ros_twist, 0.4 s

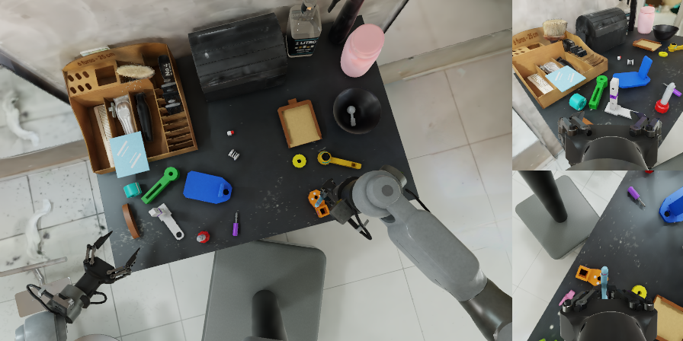R 496 -73 121, -1 16 -99, 59 80 12, 12. L 297 457 127, 75 -30 -59, -38 -93 -2, 89. Camera 421 114 1150, 12 1 -99, 14 -99 1

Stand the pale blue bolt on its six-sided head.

right_twist: {linear: {x: -0.080, y: 0.197, z: -0.002}, angular: {x: 0.66, y: 0.83, z: -0.30}}
right_gripper: {position: 0.000}
left_twist: {linear: {x: 0.000, y: 0.000, z: 0.000}, angular: {x: 0.00, y: 0.00, z: 0.00}}
left_gripper: {position: 0.089}
